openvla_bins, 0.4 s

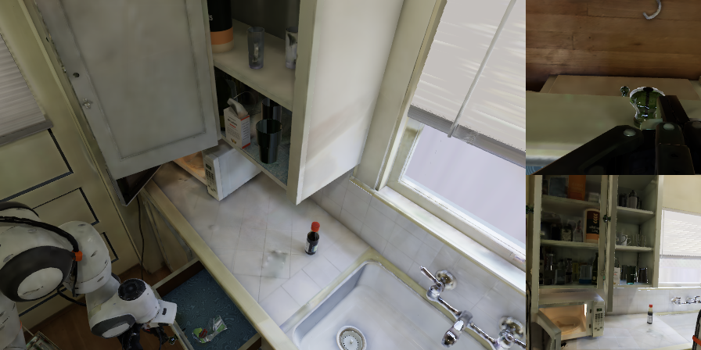R -354 561 1116, 2 72 69, -67 -50 55, 0. Camera 1098, 0 -74 -68

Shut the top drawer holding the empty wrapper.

129 155 154 127 128 129 0
